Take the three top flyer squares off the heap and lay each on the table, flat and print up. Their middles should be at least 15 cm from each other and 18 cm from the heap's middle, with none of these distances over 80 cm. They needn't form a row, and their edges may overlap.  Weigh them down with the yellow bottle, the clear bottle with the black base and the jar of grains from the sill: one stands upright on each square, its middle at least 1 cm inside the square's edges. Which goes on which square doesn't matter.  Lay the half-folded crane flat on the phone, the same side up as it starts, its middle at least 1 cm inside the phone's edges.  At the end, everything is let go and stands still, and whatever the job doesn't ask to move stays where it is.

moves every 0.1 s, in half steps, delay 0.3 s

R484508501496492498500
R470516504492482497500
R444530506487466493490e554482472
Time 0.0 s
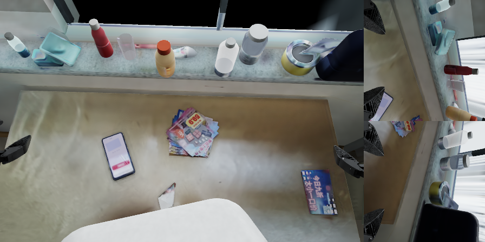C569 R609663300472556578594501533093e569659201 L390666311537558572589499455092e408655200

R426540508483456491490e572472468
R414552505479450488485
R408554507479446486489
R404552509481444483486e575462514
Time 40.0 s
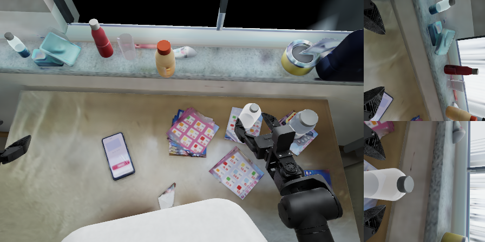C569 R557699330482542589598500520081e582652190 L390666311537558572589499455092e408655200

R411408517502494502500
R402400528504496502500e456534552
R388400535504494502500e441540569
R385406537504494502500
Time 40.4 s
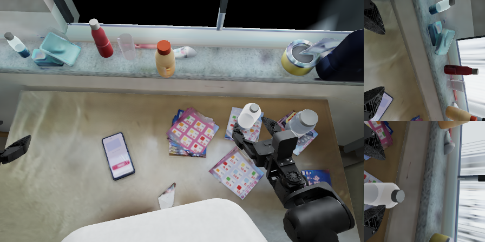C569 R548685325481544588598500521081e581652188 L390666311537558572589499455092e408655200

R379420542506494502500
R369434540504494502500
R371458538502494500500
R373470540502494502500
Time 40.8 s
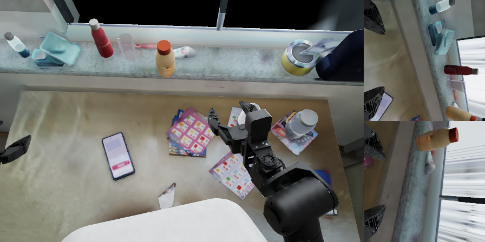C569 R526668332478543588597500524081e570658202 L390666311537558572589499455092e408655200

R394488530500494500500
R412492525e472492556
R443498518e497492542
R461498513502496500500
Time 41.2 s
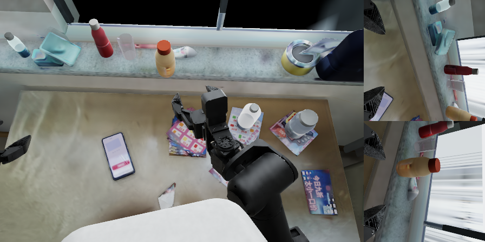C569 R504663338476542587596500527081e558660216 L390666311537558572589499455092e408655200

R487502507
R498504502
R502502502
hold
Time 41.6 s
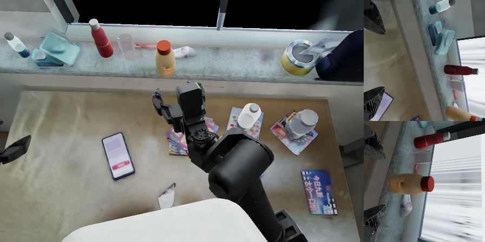C569 R492662341473542587596500529081e555659223 L390666311537558572589499455092e408655200

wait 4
R497506518
R495508535
R490512555
R485512569e505478566
R484510571e508472572
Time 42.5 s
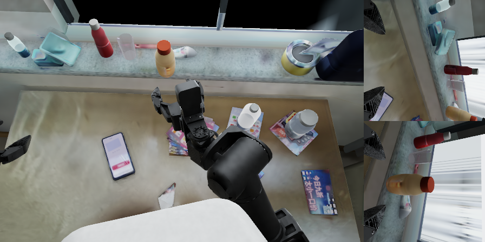C569 R492663345474542587596500529081e555658227 L390666311537558572589499455092e408655200

R487506569
R483502562
R480498556
R485498541e506472548
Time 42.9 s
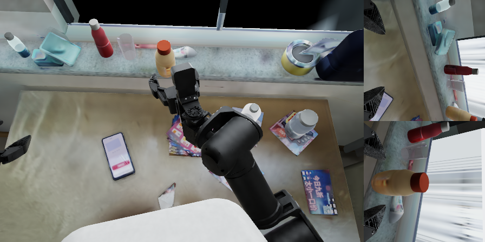C569 R489665359474542587596500529081e555654237 L390666311537558572589499455092e408655200

R490498529e517474541
R501500514500500496460
R498500504500500498460
R498500498498500500460
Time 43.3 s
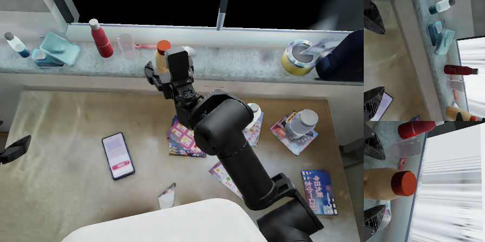C569 R487665367474542587596500529081e554650245 L390666311537558572589499455092e408655200

R500502498498500500460
R498502498500500500460
R498500498500500500460
R498488498
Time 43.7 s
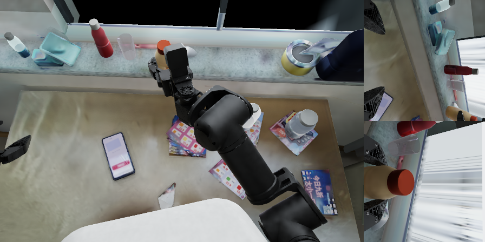C569 R487665368474542587596500529057e555649247 L390666311537558572589499455092e408655200

R500476500
R500470502
R498464504e524482522
R498474504e524484520
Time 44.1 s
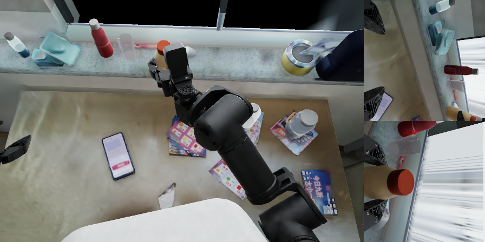C569 R486665367474544586596499529057e555648248 L390666311537558572589499455092e408655200

R502484506
R500492504
R500492504
R500492504
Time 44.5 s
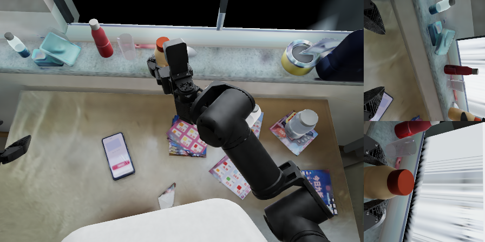C569 R486661367474543586596500529057e557646250 L390666311537558572589499455092e408655200

R500490504
R500492502
R500494502
R500496502
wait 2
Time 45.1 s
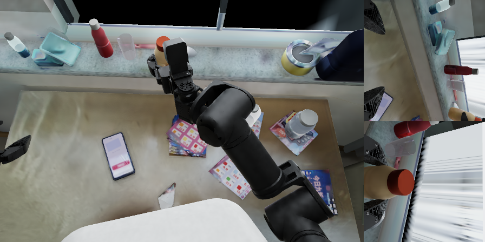C569 R486661368474543587596500529057e557646250 L390666311537558572589499455092e408655200

hold
R506500479
R515500459500498500490
R530506421498496500490
R542508398498494500490e573524434
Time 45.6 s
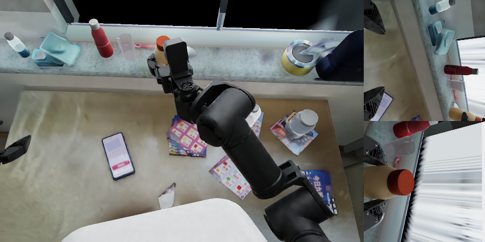C569 R487659367474542587596499529057e560647248 L390666311537558572589499455092e408655200

R555522387498492502490e592520415
R567536386500492500490
R576556392498492498490
R578566400498490500490
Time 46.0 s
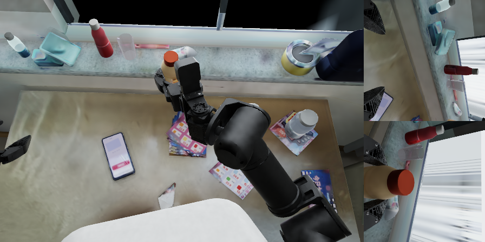C569 R493660352471542586595500532057e569650239 L390666311537558572589499455092e408655200

R585574405498490498490
R585578403496492498490e587456377
R583576401496492498490e575444382
R585576401496492498490
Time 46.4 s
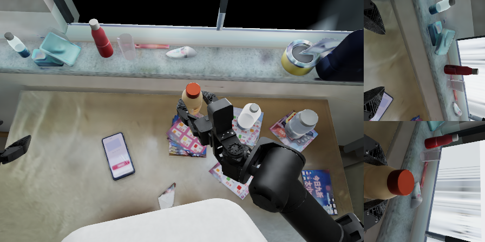C569 R510670330464540584592500539057e592647215 L390666311537558572589499455092e408655200

R587580401496490496490
R587584401494490496490
R583580405494492496490e535430435
R579574412496494496490e522444446
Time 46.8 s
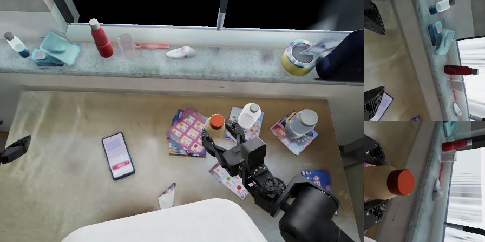C569 R526682312458540582589500546057e607635195 L390666311537558572589499455092e408655200

R563564429496496498490
R550562444494496496490
R529552466
R520550478
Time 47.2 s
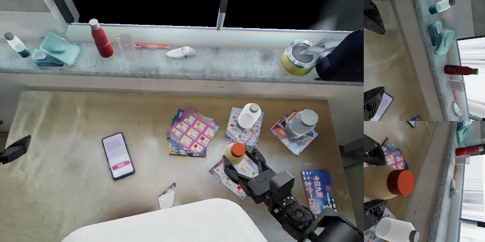C569 R540694296454541579586500550057e613623185 L390666311537558572589499455092e408655200

R509542487
R506536496
R502518500500500500528
R500508500500500500528
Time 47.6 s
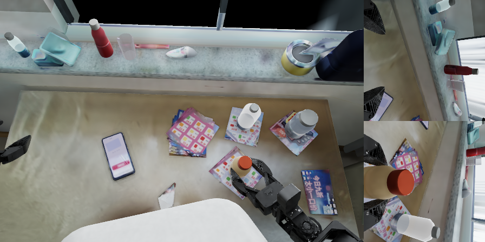C569 R544704291454543578586500551057e612623183 L390666311537558572589499455092e408655200

R500504498500500500525e493506492
R502508494498500500511
R506510494
R506512494
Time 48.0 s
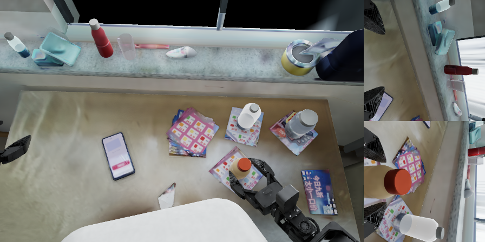C569 R544705292453541578586499552078e611625182 L390666311537558572589499455092e408655200

R504510494
R502506496
hold
hold
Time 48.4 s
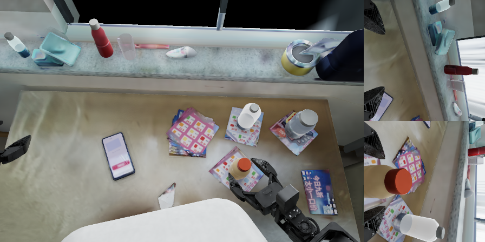C569 R545705291454542578586500551084e610626181 L390666311537558572589499455092e408655200

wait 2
R507490487 L515508493498504500500
R516480475 L533516483498506502500
R530462453 L564532469496512502500
R541450437498500498500 L583544459494514502500
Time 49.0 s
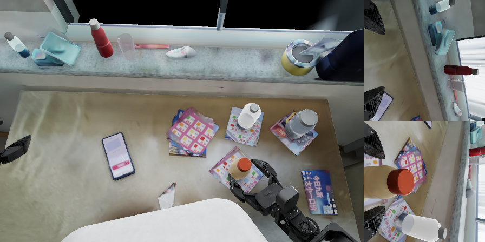C569 R545705290454542578586500551084e612622181 L391666311537559572589499454092e409655198

R551446438487498493500 L598552450492518505493e518486428
R548452452483498491500 L606554446490520505494e510476423
R522464470490494495500e508430479 L567536463492514503495
R528468470488498495500e482454419 L569534464494514502494
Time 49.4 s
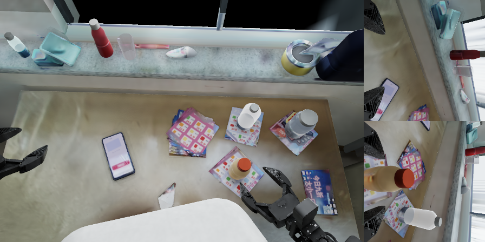C569 R555696280456545578587500549084e618608181 L405674304542562567585501447092e413655191

R545458482487502491500 L589544457494516504500
R534460493491500493500 L614556443492520503494e495464436
R522470498496500496500 L614556443492520505500e479458441
R508486499 L611558437490524507495
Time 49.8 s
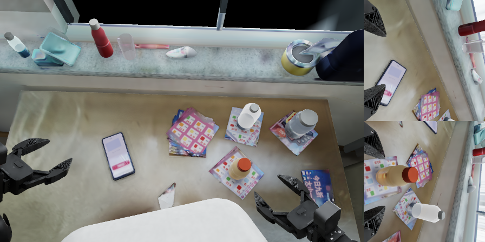C569 R562690274457555571586501552084e620593178 L421682296546566559578501438084e414651180

R502494502 L614554441492524505500
L614554441492522505495
L616554441492522505500e473480490
L618552441492522505494e468488502
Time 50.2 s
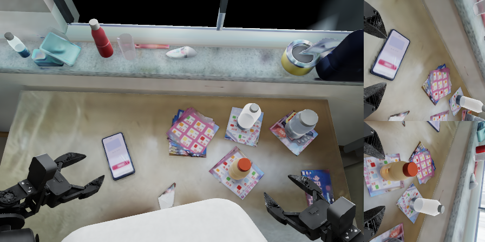C569 R565686274458558570586500551084e618589172 L442693286551571549569501428079e413645171

L615554437492522505500
L610550441494522504495
L600548448494520504500
L583538459496516504500
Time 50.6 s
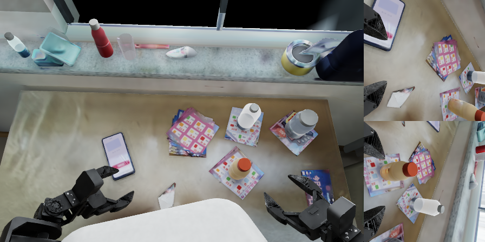C569 R565686274458558570586500552084e618589172 L461702276553575540560501420074e410643170

L569530464496514502500
L548520476498510502500
L531514484498506502500
L513506493
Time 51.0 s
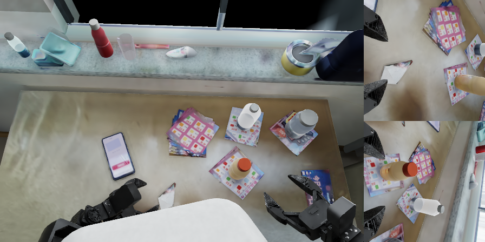C569 R565686274458558570586500552084e618589172 L480712266554578531549500413070e410645173

L506502498
hold
hold
hold
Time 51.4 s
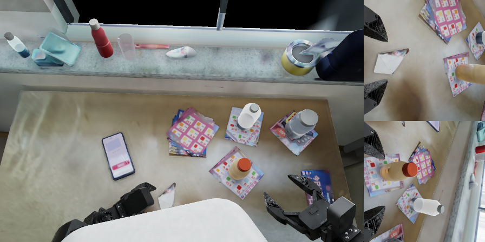C569 R565686274458557570586500552084e618589172 L484714264555579529547500411070e412647174

hold
L508512499500496500500
L516524499500492500500
L516534495
L511538493
L504534496
L500526498
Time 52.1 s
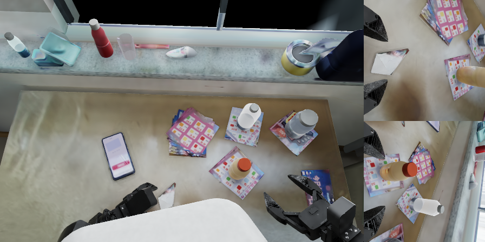C569 R565686274458557570586500552084e618589172 L486717265553579531549501413070e414647174

L498512502e489502509
Le487500509
hold
hold
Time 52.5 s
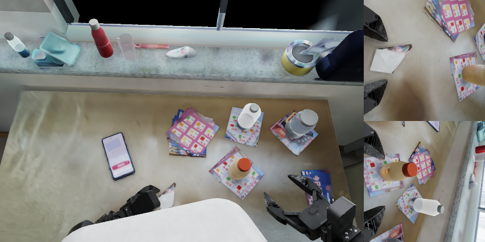C569 R565686274458557570586500552084e618589172 L487723264553579531550500413070e415648174

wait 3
L500504500
L500506500
L498508500
L498508502
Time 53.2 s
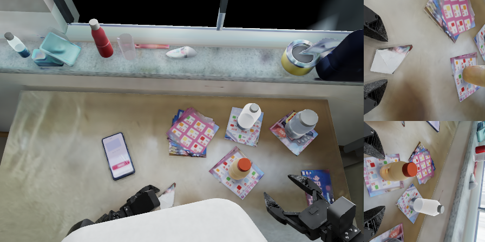C569 R565686274458557570586500552084e618589172 L487723264554579531550500413070e414648175

L498510502
L498510502500500500494
L498506502500498500494
L496506498500498502487
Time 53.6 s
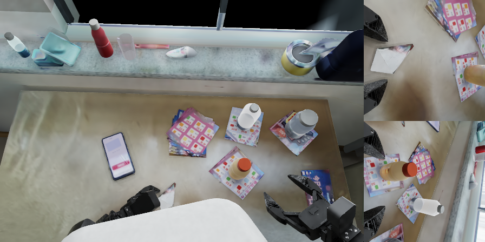C569 R565686274458557570586500552084e618589172 L487724264554579530549500413070e414648175

L496508496498500502487
L494508496498500502487
L492510497498498502487
L492512495498498502487
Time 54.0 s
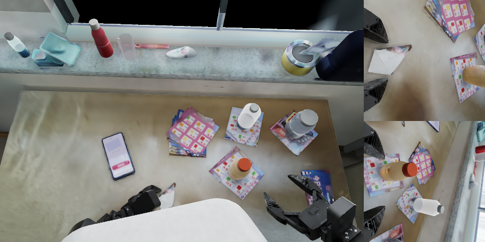C569 R565686274458557570586500552084e618589172 L488724265554578531549500413060e414648175

L490512495498498502487
L490514495498498504487
L490514495498498504494
L488514495496500504494
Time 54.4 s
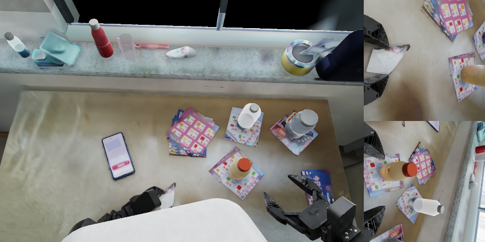C569 R565686274458557570586500552084e618589172 L488723265555578531549500413050e414648175

L487514493496500504494
L487512493498498504504
L487512493
L489510493
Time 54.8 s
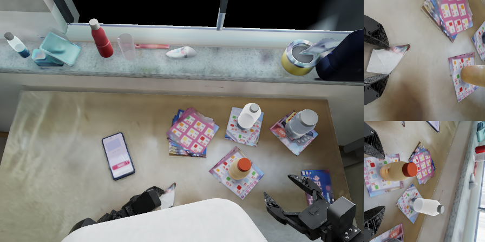C569 R565686274458557570586500552084e618589172 L488723265555578531549500413050e414648175

L500500500500500500500
hold
hold
hold
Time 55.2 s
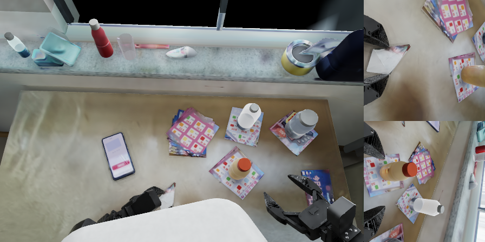C569 R565686274458557570586500552084e618589172 L488723265554578532549501413050e414648175

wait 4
L494482504
L489464507
L491458511
L491466509
L496480504
L498492504
hold
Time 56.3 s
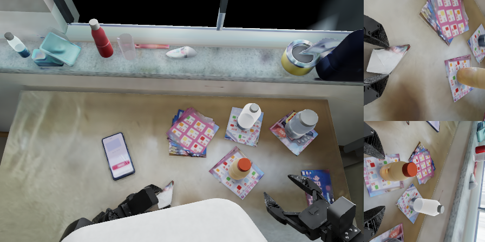C569 R565686274458557570586500552084e618589172 L486717266554578531550500413050e413648175

hold
L483498515
L464498529
L432498555
L411496573
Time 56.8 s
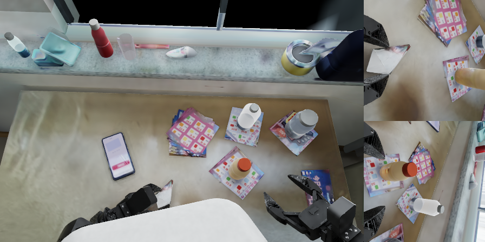C569 R565686274458557570586500552084e618589172 L486716266554578531550500413050e412648176

L393494591
L387494597
L387494595
L393492591
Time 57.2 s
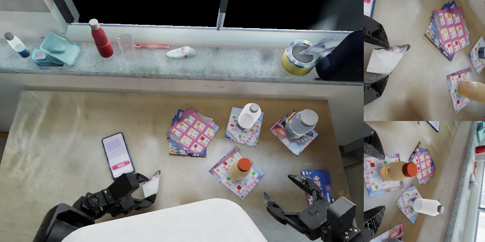C569 R565686274458557570586500552084e618589172 L471716279555578530549499413050e406649183

L414496575
L429498562
L453512540
L466522529
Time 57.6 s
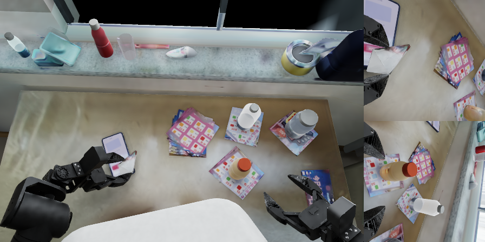C569 R565686274458557570586500552084e618589172 L451715295555578531549500413050e400650193

L487528511
L494528504
L502516500498500500514
L504506500498500498514
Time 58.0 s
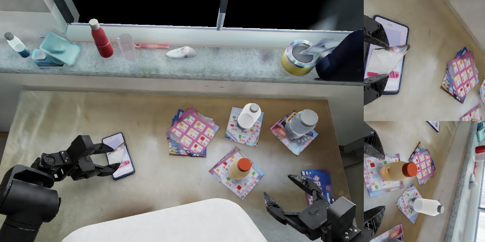C569 R565686274458557570586500552084e618589172 L443719301554578532550501413050e398650198

L504498502500500498511
L504500500500500500505
hold
hold
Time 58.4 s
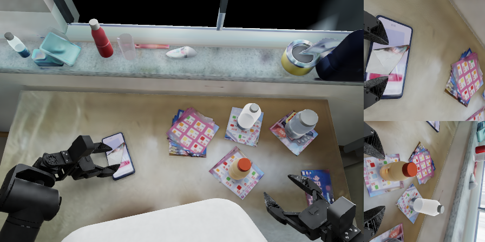C569 R565686274458557570586500552084e618589172 L443721301554578531550500413062e399650199

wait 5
L498478500
L498458500
L471442492
L444440482
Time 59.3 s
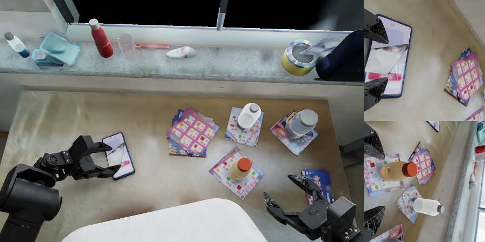C569 R565686274458557570586500552084e618589172 L444720301554578531550500413063e398650198

L412446475
L395454468
L399464472
L416470476
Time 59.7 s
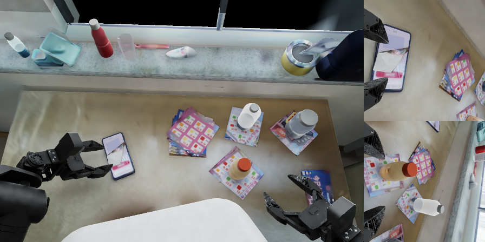C569 R565686274458557570586500552084e618589172 L438709299555578531549500413063e395647195

L442480482
L459488487
L481494493
L492498497
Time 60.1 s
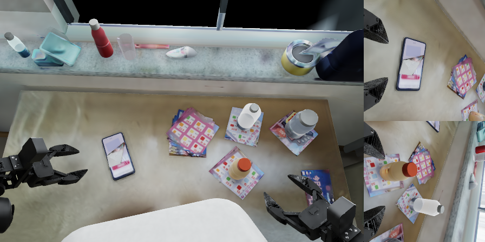C569 R565686274458557570586500552084e618589172 L421702294554578531550500413063e390641189

hold
hold
hold
hold
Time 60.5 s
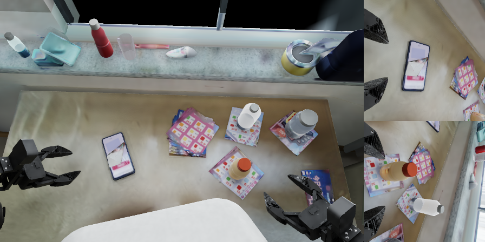C569 R565686274458557570586500552084e618589172 L418701293554578531550500413063e389640187

hold
hold
hold
hold
